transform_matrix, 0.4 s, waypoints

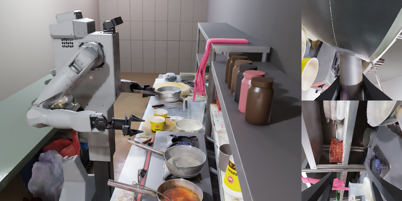R 354 -462 336, 96 22 -15, -12 -14 -98, 55. L 356 314 250, 83 -56 -5, 13 11 99, 25. Camera 522 -1758 953, -9 94 -34, 100 9 0
right matrix: 0.235 -0.119 0.965 0.354 -0.966 -0.143 0.217 -0.462 0.112 -0.983 -0.148 0.336; gripper: 0.055
left matrix: 0.546 0.135 0.827 0.356 0.822 0.105 -0.560 0.314 -0.163 0.985 -0.053 0.250; gripper: 0.025

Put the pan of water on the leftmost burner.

right matrix: 0.314 -0.115 0.942 0.359 -0.945 -0.133 0.299 -0.578 0.091 -0.984 -0.150 0.311
left matrix: 0.483 0.164 0.860 0.399 0.864 0.069 -0.499 0.414 -0.141 0.984 -0.109 0.180; gripper: 0.000
